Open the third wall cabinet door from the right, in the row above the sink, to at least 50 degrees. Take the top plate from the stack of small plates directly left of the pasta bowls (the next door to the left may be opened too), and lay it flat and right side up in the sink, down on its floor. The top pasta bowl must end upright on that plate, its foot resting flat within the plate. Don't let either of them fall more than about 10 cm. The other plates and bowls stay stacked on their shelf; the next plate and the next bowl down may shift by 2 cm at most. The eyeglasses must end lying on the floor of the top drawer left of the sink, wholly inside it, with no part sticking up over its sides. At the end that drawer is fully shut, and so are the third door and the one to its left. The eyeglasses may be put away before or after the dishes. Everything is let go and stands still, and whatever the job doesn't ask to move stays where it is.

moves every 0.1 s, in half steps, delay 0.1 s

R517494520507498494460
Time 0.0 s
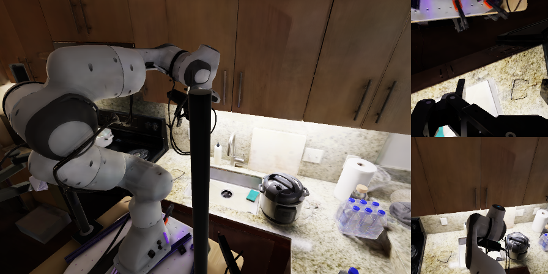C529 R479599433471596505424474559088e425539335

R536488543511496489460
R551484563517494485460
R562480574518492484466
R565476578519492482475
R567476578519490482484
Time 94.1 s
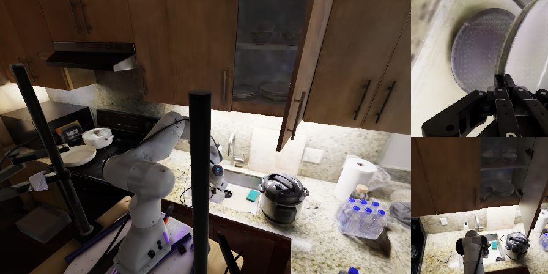C529 R512756515492587548485451586006e476601449

R503530508
R504526506
R503522503
R502520501
R503518499
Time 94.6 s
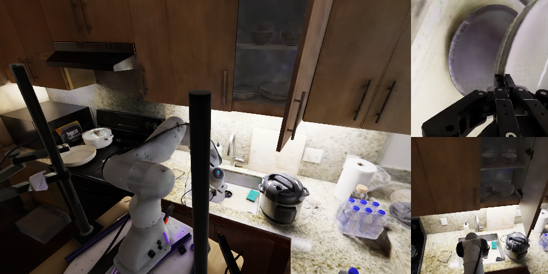C529 R512761518492587549485451586006e476608450

R501518498
R502518496494500499494
R502514494494500499494
R501508492494500499494
R502502490494500499494
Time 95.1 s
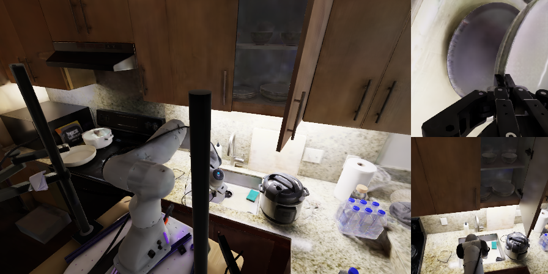C529 R513764519492587549485450586006e475612450

R500500489494498499494
R501498487494498499494
R499498487493498501494
R499498487494500499494
R497498488
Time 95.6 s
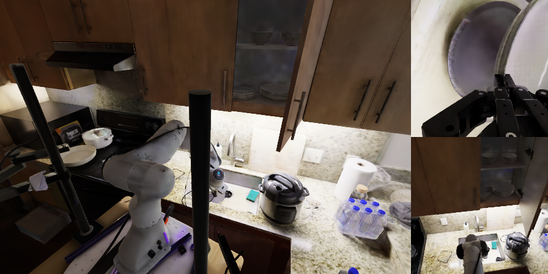C529 R513765519492587548485452586006e475613450

R496498490
R495496491
R497496492
R500494496
R499494497
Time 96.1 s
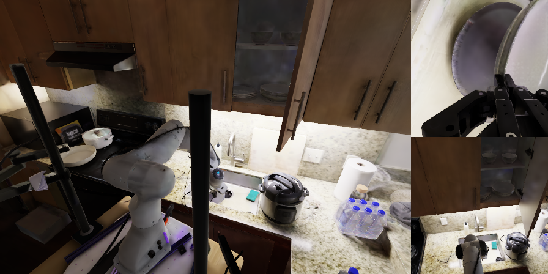C529 R513765518492588546485453587006e474613450

R500492500
R499492502
R499492502
R499494502
hold
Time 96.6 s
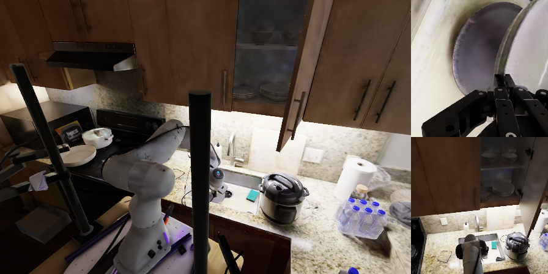C529 R513764518492588546485453587006e474612450

hold
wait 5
R502518501
R505534498
R508552497499498502494
R512566498
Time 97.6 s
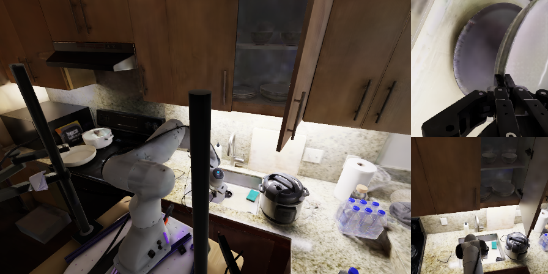C529 R512766517492589545485454587006e474613450

R515572500497500501494
R519572502
R519566502493502497494
R520558500489502495494
R518544503491502496494
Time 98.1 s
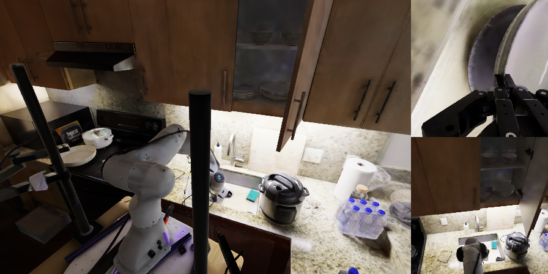C529 R513774514490590542485457589006e474620449

R514542504490502493494
R511542500488500493495
R509544495486500492495
R509546495486500492495
R508548492486500492495
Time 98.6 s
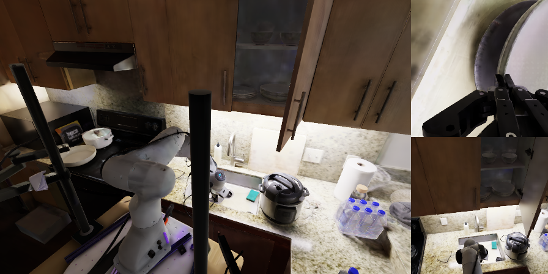C529 R514777514490593536485463592005e472624449

R508550492486500492495
R506548492488500493495
R506544492492500494495
R505538493496500494495e494544489
R504534495e498538488
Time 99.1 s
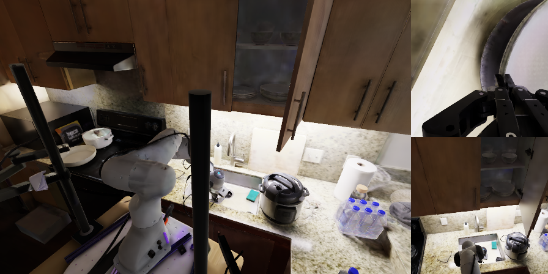C529 R515779514492595531484468594005e469628450

R504532495
R504532495
R504530495
R503524499
R504514502
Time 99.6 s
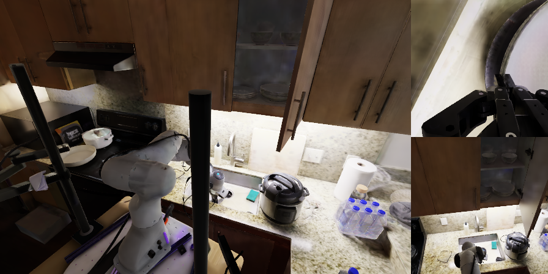C529 R515782513493595530483470594006e468630449

R503504503
R503498503
hold
hold
hold
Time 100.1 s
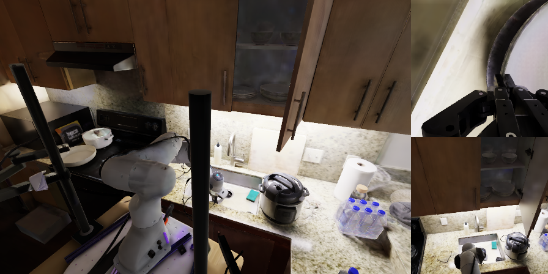C529 R515784513495595530484469594006e468632448

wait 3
R498498499499500502516
R498498499499500502516
R498498499499500502516
R496498498499498502508
R496498500
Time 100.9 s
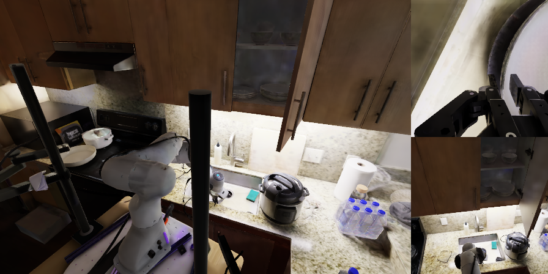C529 R516784513494595530484469594022e469632448

R495496502
R496496500
R497496501
R500496500
hold
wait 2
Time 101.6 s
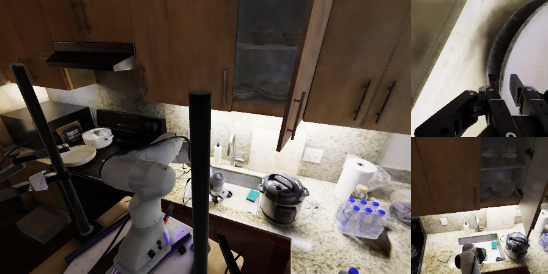C529 R515784513493595530484469594022e469632448

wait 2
R497500497
R497476497
R496452498
R494410498
R493376495
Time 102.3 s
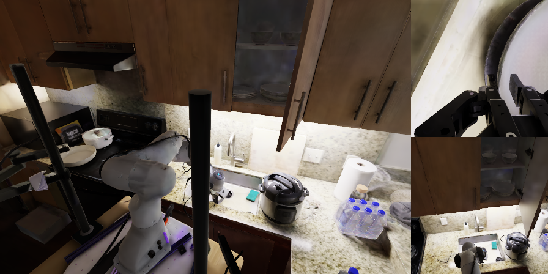C529 R516780514494595530484469594022e469626449

R488348482503498499500
R483332469
R471330444508500501500
R461334427512500503500e530298469
R462380436510498502500e531350468
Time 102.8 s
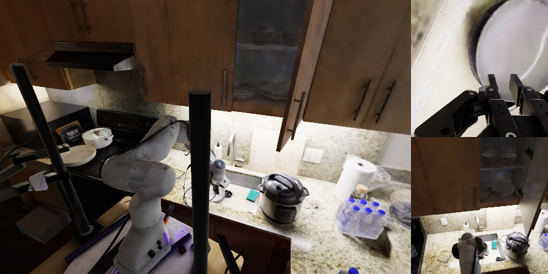C529 R516756512494594532484467593022e469604451

R467382429512498503500
R473376426514498502500
R476362418517498501500
R477348416519498502500
R481340416520498504500
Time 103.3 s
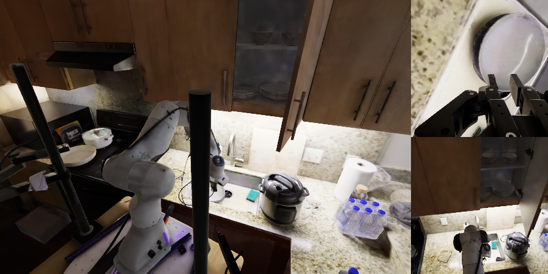C529 R512736498493592538485461591022e473578444

R488336415520498504500
R498336412519498502500
R505338411517500501500
R510340411516498498500
R514342410513498499500
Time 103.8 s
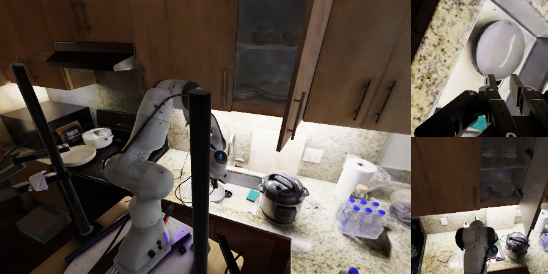C529 R511707480490588546487453587022e472551425

R518344412513498499500
R521344414513500499500
R523342414515500500500
R524342417516502498500
R526340418516502498500
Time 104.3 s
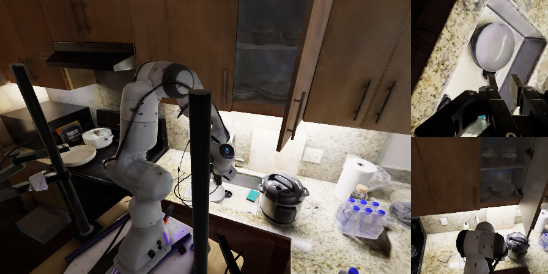C529 R514686464488586550486449585022e465535403

R529338417514502497500
R535336417514502497500
R541336418515504495500
R536376446513504495500
R543378444514504493500
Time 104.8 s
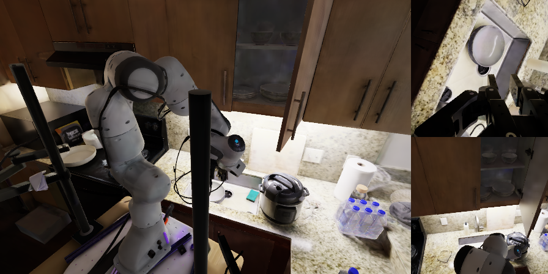C529 R517661447485583554486444582022e451526375

R551376441511502494500
R569364429511502494500
R567388446509504493500
R578380444509504493500
R588376442509502493500
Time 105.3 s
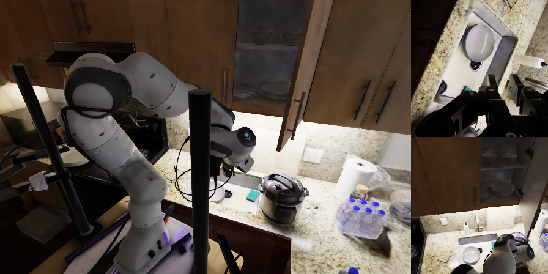C529 R522642435484579559486439578022e437527359

R602364433509502493500
R592390448507502494500
R600390445507502494500
R606386441504500495500
R624376433506498496500
